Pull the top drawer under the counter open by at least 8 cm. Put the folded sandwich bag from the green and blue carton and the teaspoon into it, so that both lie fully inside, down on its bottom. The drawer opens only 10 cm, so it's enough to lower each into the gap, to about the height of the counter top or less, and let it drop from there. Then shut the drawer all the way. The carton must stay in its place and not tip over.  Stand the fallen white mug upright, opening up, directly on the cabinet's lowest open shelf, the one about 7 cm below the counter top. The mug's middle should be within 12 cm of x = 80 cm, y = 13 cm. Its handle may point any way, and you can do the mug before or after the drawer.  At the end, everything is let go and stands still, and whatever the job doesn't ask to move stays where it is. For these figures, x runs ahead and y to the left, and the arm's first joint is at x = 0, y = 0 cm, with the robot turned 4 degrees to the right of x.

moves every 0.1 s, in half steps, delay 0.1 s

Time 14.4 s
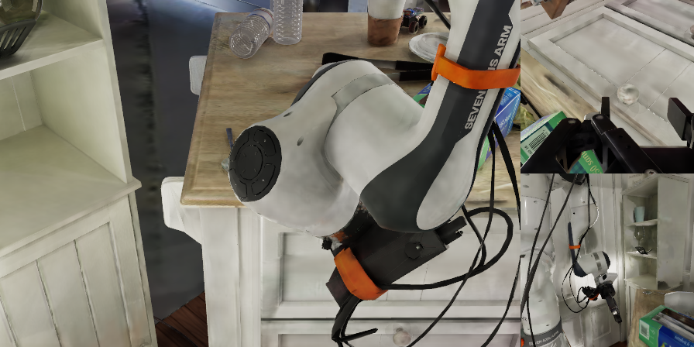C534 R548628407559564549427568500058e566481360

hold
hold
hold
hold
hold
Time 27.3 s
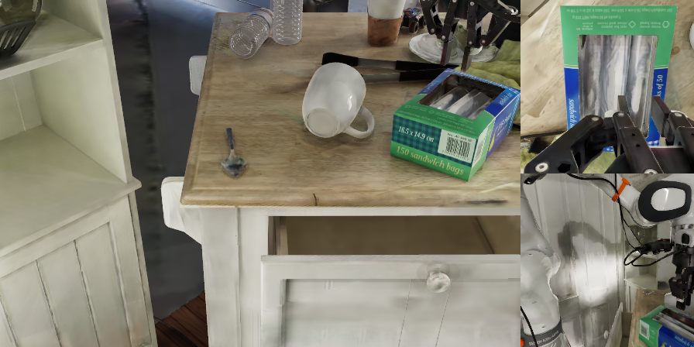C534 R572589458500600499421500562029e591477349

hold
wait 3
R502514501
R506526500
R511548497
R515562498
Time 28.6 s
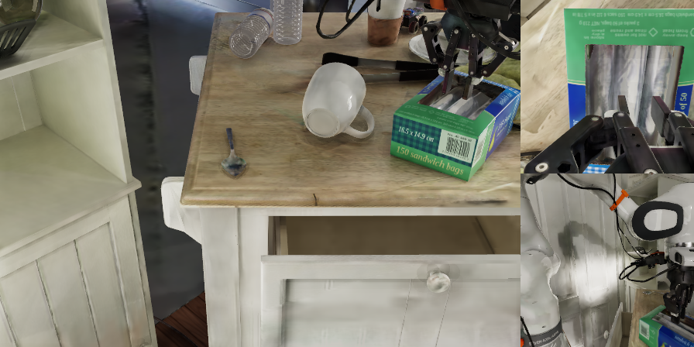C534 R573600455500600500421500561029e591477351

R509532513
R507530512
R505528512
R505528512
R505528512
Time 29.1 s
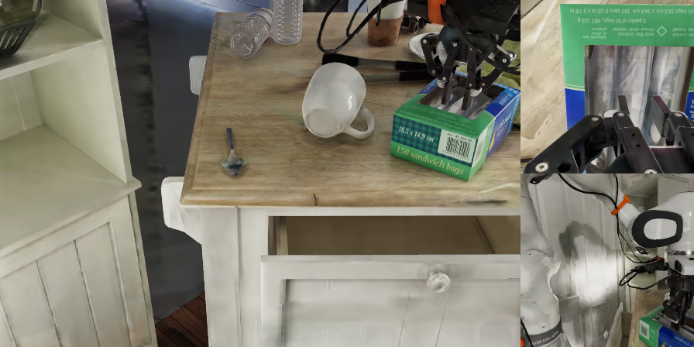C534 R574604455500600500421500561029e590477354

R505522512
R503516511
R503512511
R503510511
R503510511
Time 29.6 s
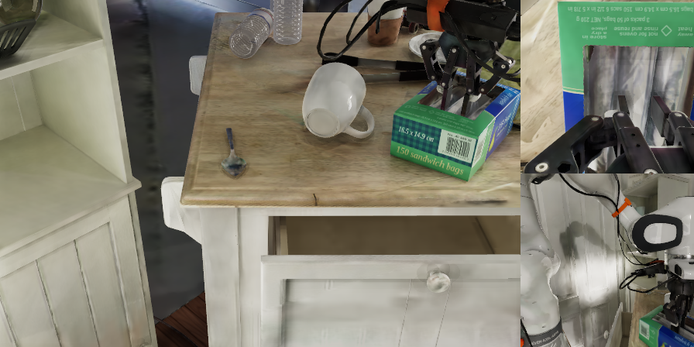C534 R574606455500600500421500561029e589477355

R503510511
R504508509
R502506507
R501502504
R499498504
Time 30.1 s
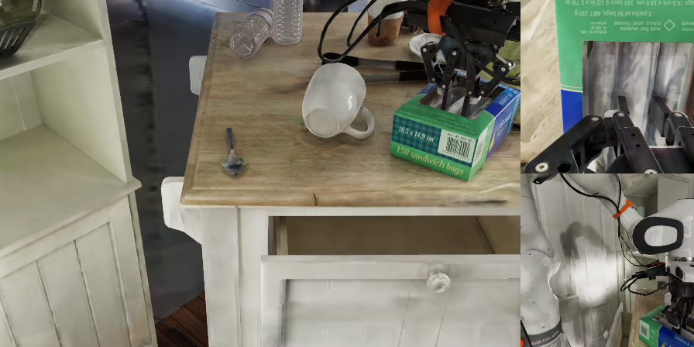C534 R575607456500600500421500561029e589477356

R499496504
R499496504
R499496504
R499498502
hold
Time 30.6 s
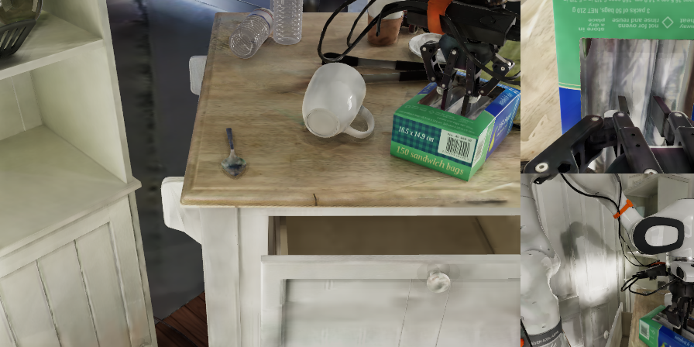C534 R575607456500600501421500561029e589477357

hold
hold
R499500498498500499471
R499500498498500499471
R499500498498500499474
R499500498498500499484
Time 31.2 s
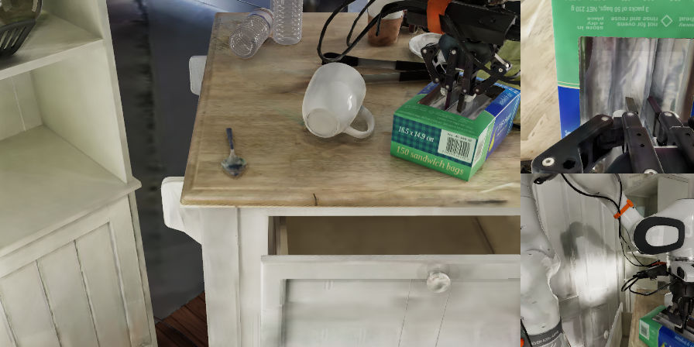C534 R575607457500600501421500561011e589477357

R499500498498500499492
R499498498500500500492
R501500498500500500492
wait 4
R502486494504500501492
R503472490508500502492
R503458490510500503492
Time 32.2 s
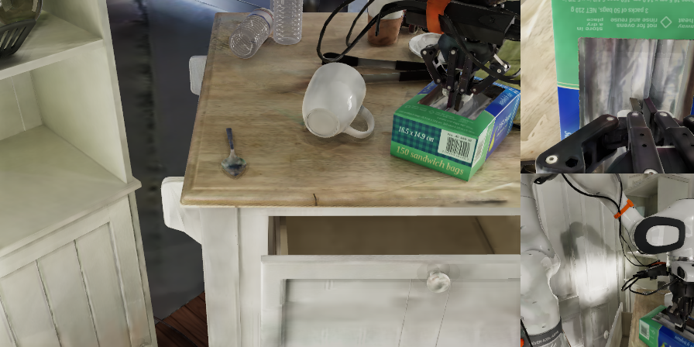C534 R574607457500600500420500561008e589477356

R503448490513500504492
R504442487514500502492
R505442483516500502492
R507458481513500499492
R509474482509500498492
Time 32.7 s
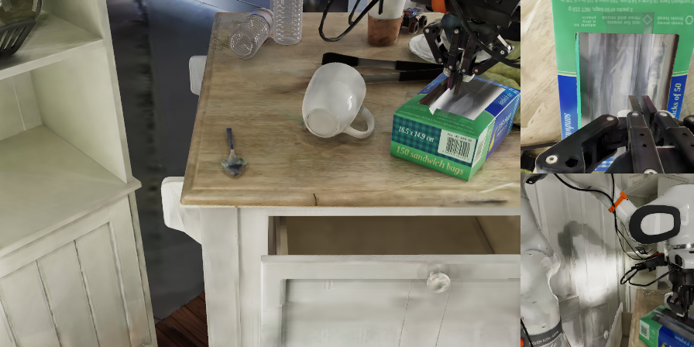C534 R573599458498600506421494560008e591477350

R511490482
R512498487
R511500489
R513500491
R510498493
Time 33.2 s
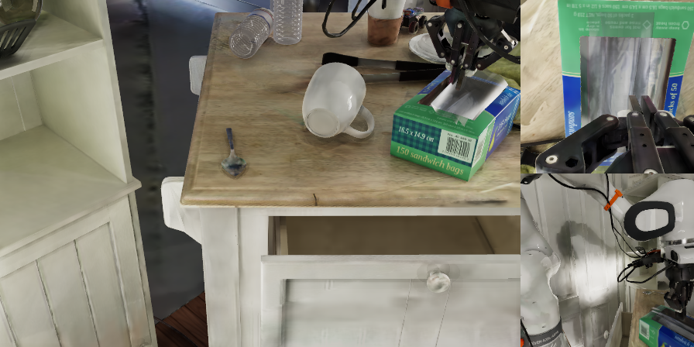C534 R573597456497600509420492560008e593477346

R508496494
R505496497
hold
hold
R496502505
